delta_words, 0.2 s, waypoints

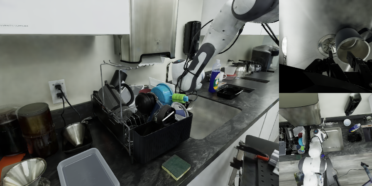R 267 462 892, 14 98 15, -74 0 67, 39. Camera 446, 0 35 94, 100 1 0

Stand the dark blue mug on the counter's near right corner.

R left 1 down 5 away 5 tipaway 1 tipright 1 open 1
